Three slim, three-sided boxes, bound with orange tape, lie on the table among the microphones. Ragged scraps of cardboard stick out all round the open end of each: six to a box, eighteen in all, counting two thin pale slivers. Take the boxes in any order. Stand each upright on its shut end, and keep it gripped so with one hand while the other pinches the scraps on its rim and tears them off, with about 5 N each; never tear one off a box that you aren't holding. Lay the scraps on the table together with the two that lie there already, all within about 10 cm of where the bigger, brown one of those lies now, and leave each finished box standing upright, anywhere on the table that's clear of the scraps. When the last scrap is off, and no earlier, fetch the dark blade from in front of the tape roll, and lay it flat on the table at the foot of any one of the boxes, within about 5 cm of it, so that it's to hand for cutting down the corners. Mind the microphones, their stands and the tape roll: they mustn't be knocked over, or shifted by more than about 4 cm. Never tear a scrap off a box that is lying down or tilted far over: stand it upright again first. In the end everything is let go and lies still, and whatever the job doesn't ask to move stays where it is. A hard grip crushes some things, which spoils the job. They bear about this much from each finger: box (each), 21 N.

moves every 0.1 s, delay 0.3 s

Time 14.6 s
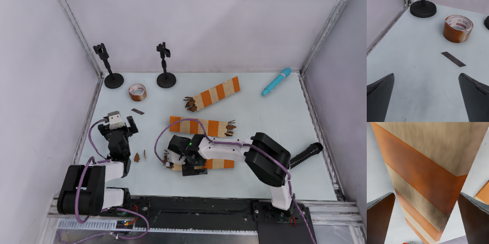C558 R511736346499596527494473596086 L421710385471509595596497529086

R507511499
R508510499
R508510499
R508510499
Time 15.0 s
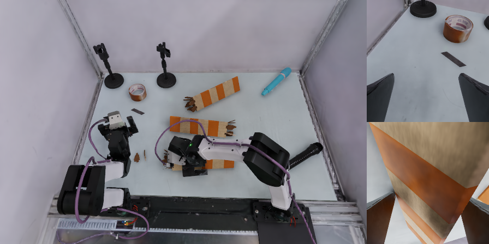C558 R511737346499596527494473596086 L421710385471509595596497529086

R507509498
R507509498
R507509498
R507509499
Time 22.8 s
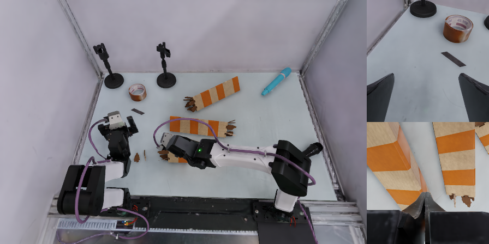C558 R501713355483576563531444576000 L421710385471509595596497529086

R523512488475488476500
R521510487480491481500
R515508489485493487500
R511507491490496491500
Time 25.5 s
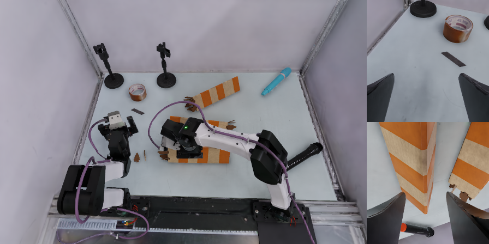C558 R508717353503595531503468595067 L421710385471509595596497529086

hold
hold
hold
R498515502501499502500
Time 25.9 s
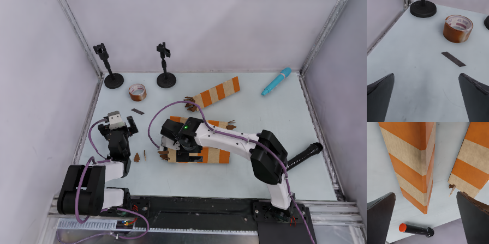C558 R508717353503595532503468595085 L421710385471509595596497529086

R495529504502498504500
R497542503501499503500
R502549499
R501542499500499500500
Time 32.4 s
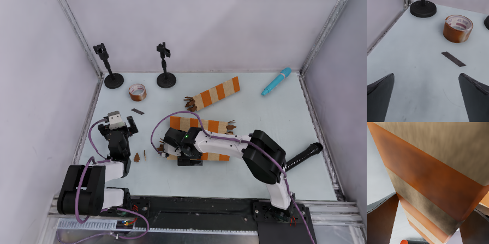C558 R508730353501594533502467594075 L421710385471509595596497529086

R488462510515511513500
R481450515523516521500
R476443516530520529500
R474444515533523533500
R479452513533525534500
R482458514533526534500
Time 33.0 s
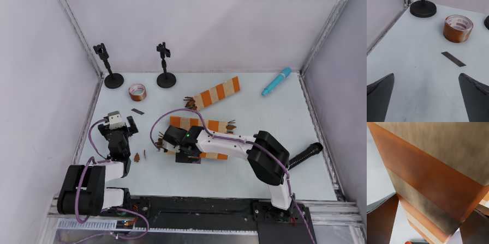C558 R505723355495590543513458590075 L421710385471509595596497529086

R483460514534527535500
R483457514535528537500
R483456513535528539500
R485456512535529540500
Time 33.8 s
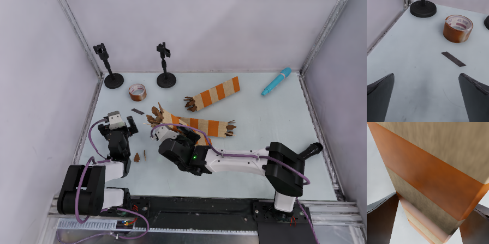C558 R491700360482536591573443537075 L421710385471509595596497529086

R500501500519528538500
R502503499516526537500
R504506497511521532500
R504508497508517528500
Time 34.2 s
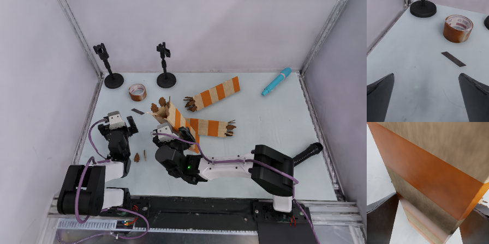C558 R487696362495511599593463509075 L421710385471509595596497529086

R502513496505512519500
R500517496503508513500
R498514496502505508500
R498508496501503505500
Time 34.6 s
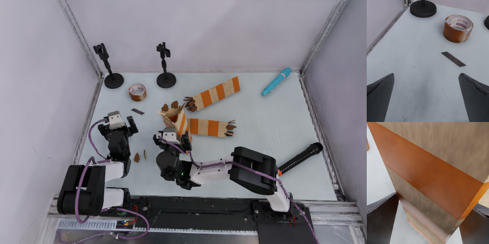C558 R487699363513500599599491487075 L421710385471509595596497529086

R498502496501501504500
R498501497
R497502497
R498503497
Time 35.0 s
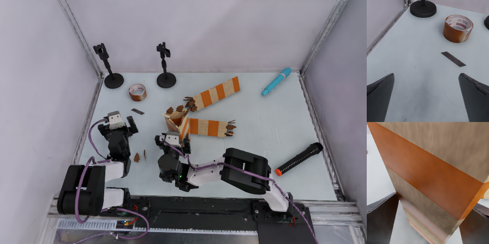C558 R487702363517499599599496483075 L421710385471509595596497529086

R498504497
R498504498
R499503499
hold
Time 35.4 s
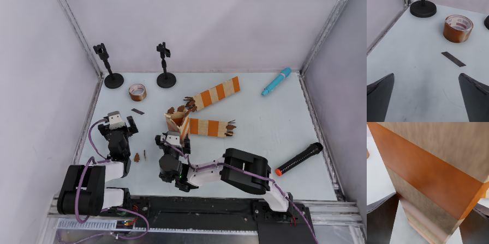C558 R487702362517499599599499483075 L421710385471509595596497529086

hold
hold
hold
R499503500 L503504496495499496460
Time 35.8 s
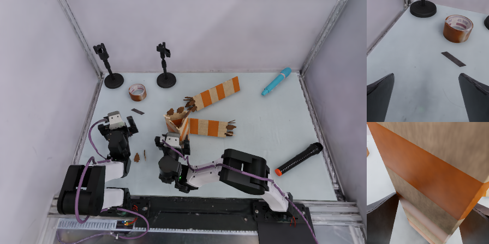C558 R487703362517499599599498483075 L421710385471509595596497529086

R500508500 L505509492490498493460
R500511500 L511500488488497488470
R500514500 L515489488489497485500
R501513500 L518481487489496483500
R501512500 L518482484487496481500
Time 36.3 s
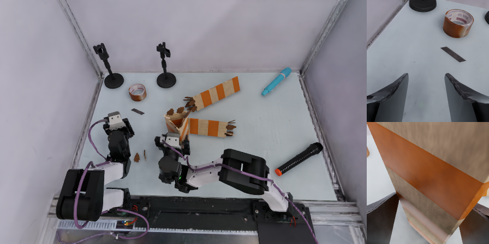C558 R486704362517499599599499483075 L423711383472515595596495529046

R502508500500500499514 L519484479483496480500
R502506500500500499511 L520483476482495479500
R496507497499483500510 L522477473481495477500
R490511493499465502500 L524474470480495476500
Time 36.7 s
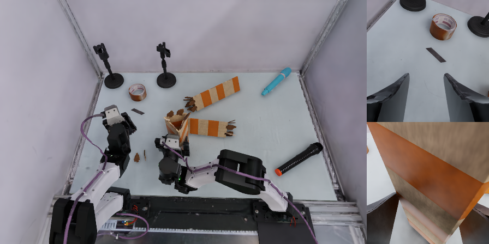C558 R486706362517499599599499483075 L429700381475520595594481529045

R495513490499454500500 L524469466479494475500
R497504489499450503500 L526467463478493474500
R496498494499451505500 L531465460476493473500
R499498500499453506500 L534465457475493472500
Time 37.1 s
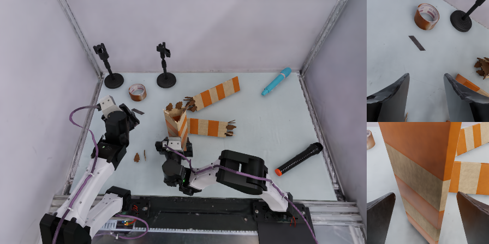C558 R486711361502499600600496498085 L437686377481536591587464532045

R500501505499458505500 L543469455473495473500
R499502505499461505500 L551473453472497474500
R496499504499469505500 L560484454473500478500
R496496503499475505500 L562491456475502482500
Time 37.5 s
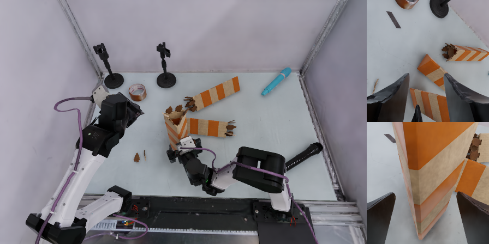C558 R489716361457504590590494543085 L450664368494553584572444541045

R495493500500484505500 L552503464479503489500
R497493498500491505500 L541503470485503494500
R500494497500496504500 L519503481490500497500
R502494498500498504500 L506502488494499499500
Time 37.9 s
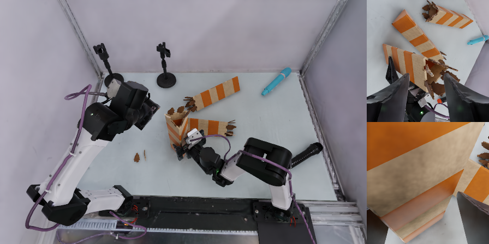C558 R489718365439506579579496561085 L471657359511568572565440547045

R503494499500499504500 L496502494496497500500
R503495499500499504500 L494500495498498501500
R503495499500499504500 L495500496
R503494499500499504500 L495499497
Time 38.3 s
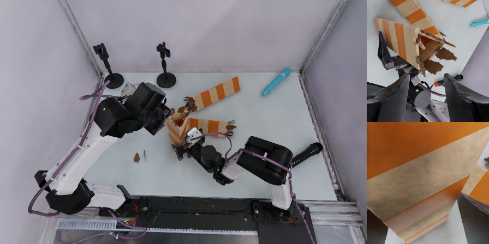C558 R488718364436506576576496565085 L479658353516574565564442550045

R504496499500499503500 L495499498
R505498500 L497499499
R505499500
R503498501
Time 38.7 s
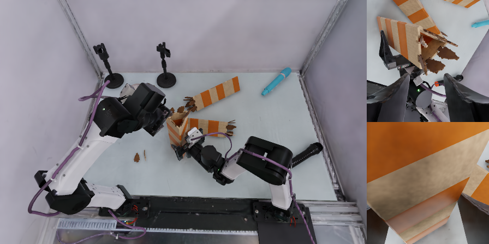C558 R488717364435504576576498565085 L479658353515575565563442552045

R501497500
R500496500
R500497500
R500497500
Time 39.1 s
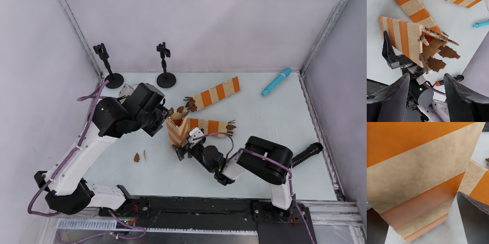C558 R489717364434504575575499566085 L478658352515575564563443552045

hold
hold
hold
hold
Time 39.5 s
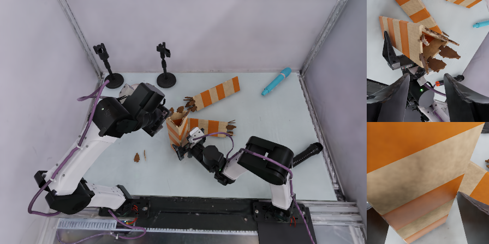C558 R489716364434504575575499566085 L478658352514575564563443553045

hold
R500501500500500500494
R500501500500500500494
R500501500500500500488
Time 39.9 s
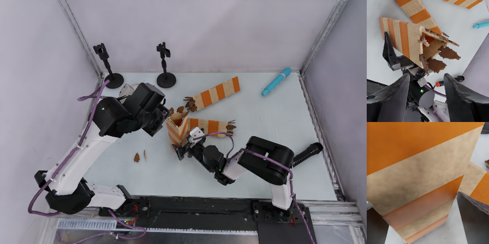C558 R489716364434503575575499566085 L478658352514575564563443553045

R500501500500500499488
R500501500500500500488
R500501500500500500488
R500501500500500500494
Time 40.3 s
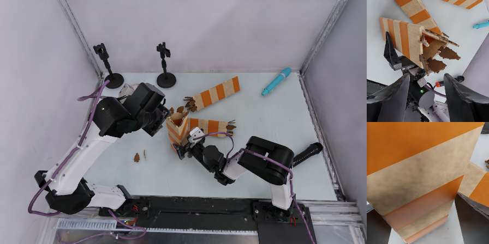C558 R489716364434503575575499566073 L478658352514575564563443553045

R500501500500500500494
R501510499498500497494
R503518498497500495504
R503518498497500495500
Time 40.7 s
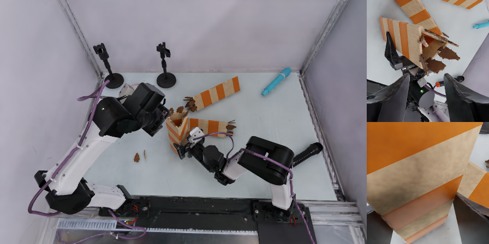C558 R489716364434503575575499566073 L478658352514575564563443553045

R503518498497500495500
R503518498497500495500
R503518498497500495500
R502517498497500495500
R502517498497500495500
R502517498497500495500
R502516498497499495500
R502516498497499495500
R502516498497500495500
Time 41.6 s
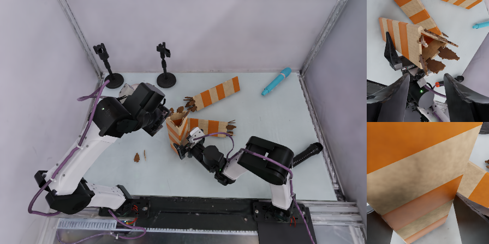C558 R489716364434503575575499566073 L478658352514575565563443552045

R503516499497500494500
R503516499497500494500
R502515499497500494500
R503516499497500494500
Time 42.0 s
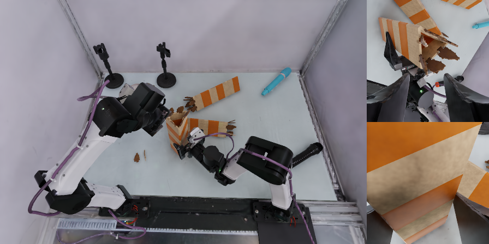C558 R489716364434502575575499566073 L478658352514575565563443552045

R502514499497500495500
R502514499497500495500
R502514499497500495500
R502514499497500495500
R502514499497500495500
R502514499497500495500
R502514499497500495500
R502514499497500495500
R502514499497500495500
R502514499497500495500
R502514499497500495500 L502509510500502500500
R502514499497500495500 L504517521500503500500
R502514499497500495500 L504526524499503500500
R502514499497500495500 L503531521498503501500
R502514499497500495500 L504531514497504502500
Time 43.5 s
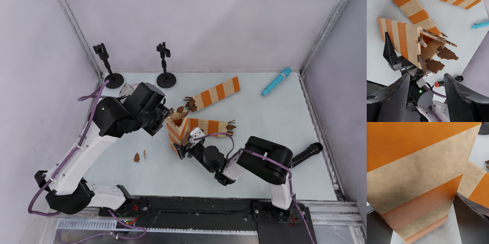C558 R489716364434502575575499566073 L478659355514574565563442552045

R502514499497500495500 L503530510496503502500
R502514499497500495500 L501519506497501501500
R502514499497500495500 L499510503498499500500
R502514499497500495500 L499505500
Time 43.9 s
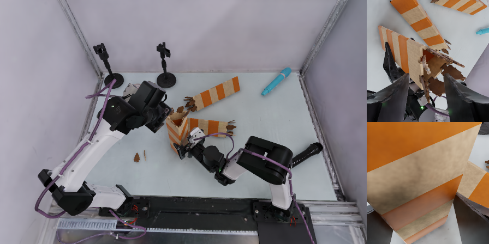C558 R489716364434502575575499566073 L478667360512576564564445554045

R502514499497500495500 L499505499
R502514499497500495500 L499505499
R502514499497500495500 L499505499
R502514499497500495500 L499505499
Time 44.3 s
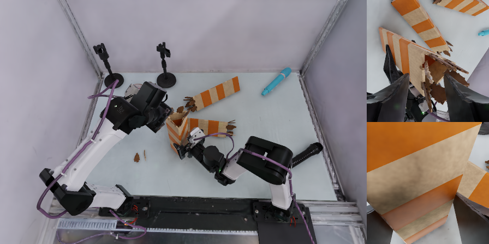C558 R489716364434502575575499566073 L478669361512577563564445554045

R502514499497500495500 L499505499
R502514499497500495500 L499505499
R502514499497500495500 L499505499
R502514499497500495500 L499505499
R502514499497500495500 L500503499
R502514499497500495500
R502514499497500495500
R502514499497500495500
R502514499497500495500 L500499500501501500460
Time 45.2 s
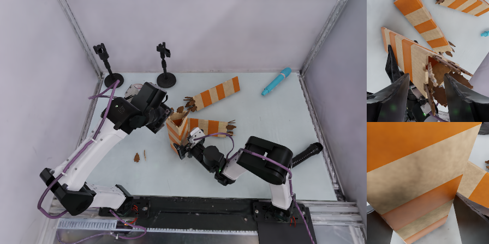C558 R489716364434502575575499566073 L478670361511577562564446555045

R502514499497500495500 L500499500501500500460
R502514499497500495500 L500499500501500500468
R502514498497500495500
R502514499497500495500
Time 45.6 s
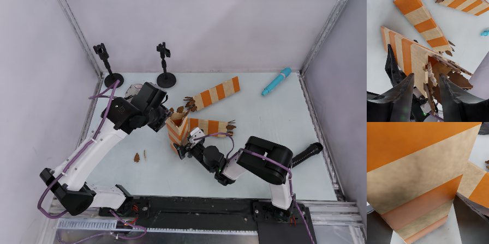C558 R489716364434502575575500566073 L478670361512577562564446555018

R502514499497500494500
R502514499497500494500
R502514499497500495500 L502497501506511504497
R502514499497500495500 L505495501511523508497
R503514499497500495500 L506494502517533513497
R503514499497500495500 L507492502520540516497
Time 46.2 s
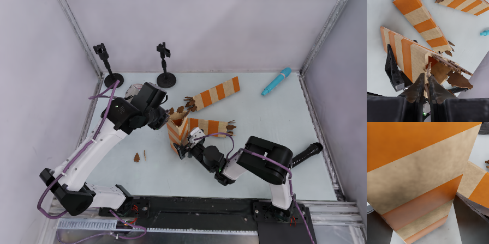C558 R489716364434502575575500566073 L478670361512577562564446555004

R502514499497500495500 L507492502522543517497
R503514499497500495500 L507492501522545518497
R503514499497500495500 L507492500523545519497
R503514499497500495500 L507492499523546520497
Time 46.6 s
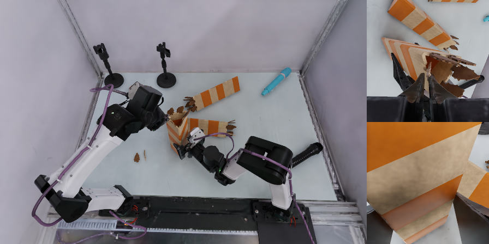C558 R489716364434502575575500566073 L478670361521570568579447530004

R503514499497500495500 L507488499524544519497
R503514499497500495500 L506486498523542518497
R503514499497500495500 L504487497518538516497
R503514499497500495500 L502490495514534515497
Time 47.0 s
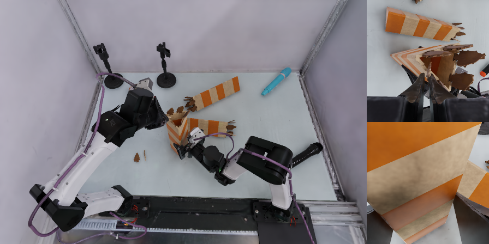C558 R489716364434502575575499566073 L478669361538561569591461484004

R503514499497500495500 L499486497510524510497
R503514499497500495500 L498480498508515506497
R503514499497500495500 L500480499506509502497
R503514499497500495500 L502486499503506501497
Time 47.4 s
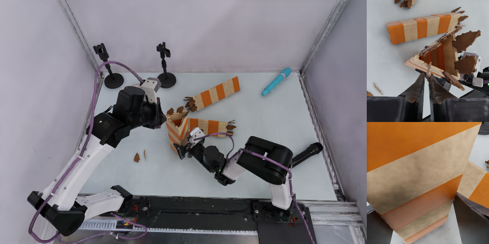C558 R489716364434502575575500566073 L477668360550558564586478454004

R503514499497500495500 L502493499501505501497
R503514499497500495500 L502495499501504501497
R503514499497500495500 L503494500501504500497
R503514499497500495500 L503494501501503500497
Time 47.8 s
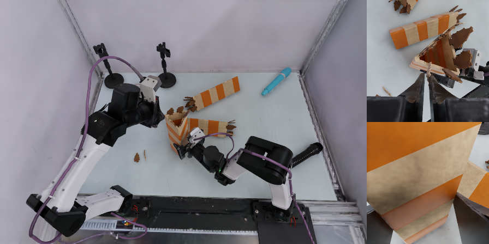C558 R489716364434502575575500566073 L476664360552556564584481449004

R503514499497500495500 L503494501
R503514499497500495500 L502497501
R503514499497500495500
R503514499497500495500
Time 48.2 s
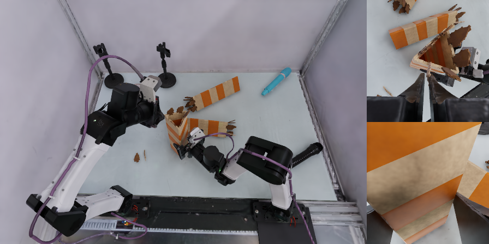C558 R489716364434502575575500566073 L476663360553556563583481447004

R503514499497500495500
R503514499497500495500
R503514499497500495500
R503514499497500495500 L488501494498498499497
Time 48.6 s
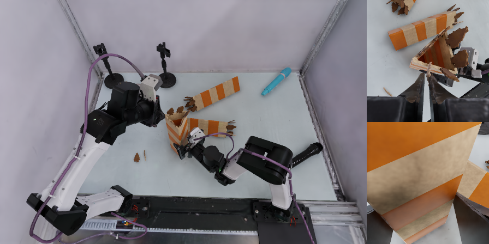C558 R489716364434502575575500566073 L477663360554556563582482446004

R503514499497500495500 L477501489495496497497
R503514499497500495500 L464524489494491495497
R503514499497500495500 L459545489494487493497
R503514499497500495500 L459571489493486493497
R503514499497500495500 L462578494494485492497
R503514499497500495500 L466577501497485491497
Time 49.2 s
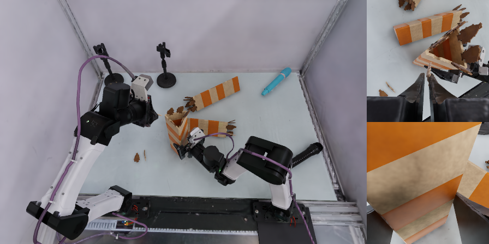C558 R489716364434502575575500566073 L466668358549558565587477456004

R503514499497500495500 L468575503498485491497
R503514499497500495500 L469573504500485492497
R503514499497500495500 L469573505501485493497
R503514499497500495500 L474570505502487495497
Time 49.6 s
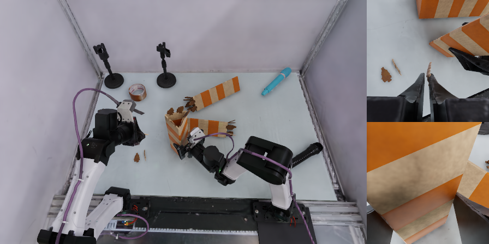C558 R489716364434502575575500566073 L451696355538564567592469477004

R503514499497500495500 L478567505503489496497
R503514499497500495500 L489553502503495497497
R503514499497500495500 L496544499501498498497
R503514499497500495500 L501524501
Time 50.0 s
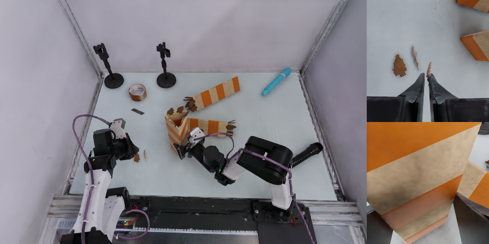C558 R489716364434502575575500566073 L442718353530566569593463495004

R503514499497500495500 L502511503503502500497
R503514499497500495500 L502502504504501500497
R503514499497500495500 L502501503504501500497
R503514499497500495500 L503503500
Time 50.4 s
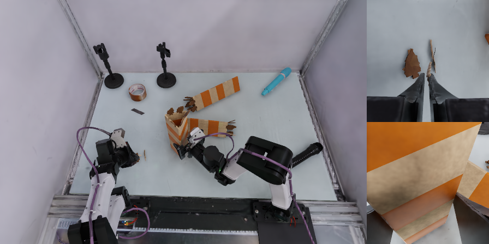C558 R489716364434502575575500566073 L440732352528567569592461501004

R503514499497500495500 L503505499
R503514499497500495500 L503505498
R503514499497500495500 L502503499
R503514499497500495500
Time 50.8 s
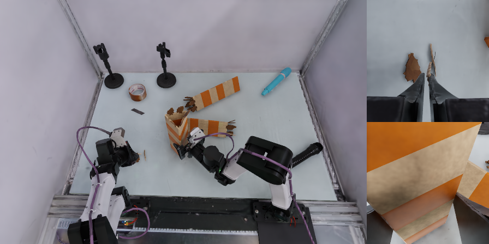C558 R489716364434502575575500566073 L439732353527566570592462500004

R503514499497500495500
R503514499497500495500
R503514499497500495500
R503514499497500495500
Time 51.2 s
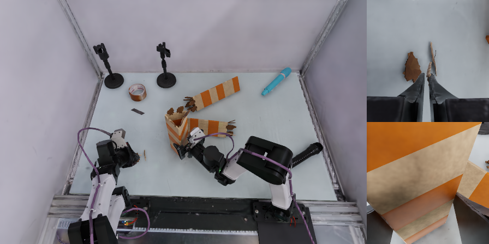C558 R489716364434502575575500566073 L440733353528565570592461499004

R503514499497500495500 L501500499499500500523
R503514499497500495500 L500500499499500500523
R503514499497500495500 L500500500499500500520
R503514499497500495500
R503514499497500495500
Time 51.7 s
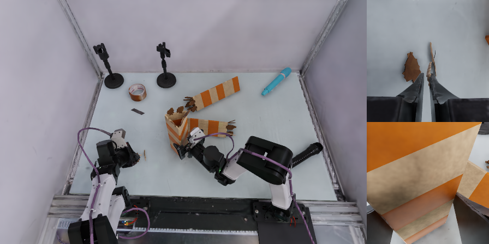C558 R489716364434502575575500566073 L440733353528565570592461499015

R503514499497500495500
R503514499497500495500
R503514499497500495500 L501487495495497499518
R503514499497500495500 L502475490490494497518
R503514499497500495500 L508451490487489496513
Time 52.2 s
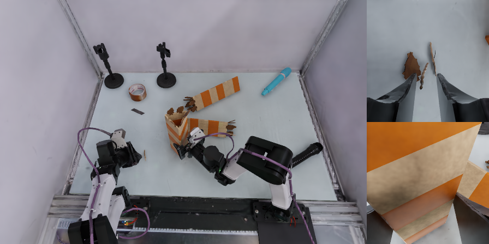C558 R489716364434502575575500566073 L440733353528565570592461499026

R503514499497500495500 L513434492487485495500
R503514499497500495500 L521428489485482494500
R503514499497500495500 L524430486483479493500
R503514499497500495500 L525434484482476493500
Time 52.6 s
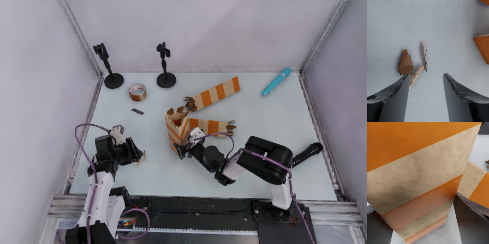C558 R489716364434502575575500566073 L443719353528567568591459504044

R503514499497500495500 L525438484480475493500
R503514499497500495500 L523440485481472494500
R503514499497500495500 L521439486482469495500
R503514499497500495500 L522438488486469496500
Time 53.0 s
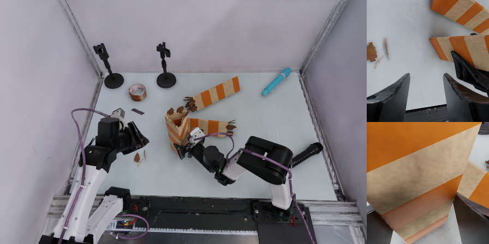C558 R489716364434502575575500566073 L454694351529569566587452513044

R503514499497500495500 L522438490490469496500
R503514499497500495500 L524443494495470494500
R503514499497500495500 L526446498500472493500
R503514499497500495500 L523471508503474492500
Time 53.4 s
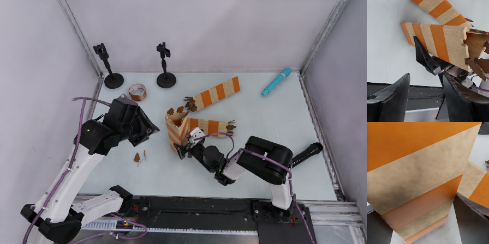C558 R489716364434502575575500566073 L470668348525576560577447535044

R503514499497500495500 L520490518506477492500
R503514499497500495500 L508519521504485497500
R503514499497500495500 L505531523503493500500
R503514499497500495500 L502532521503497501500
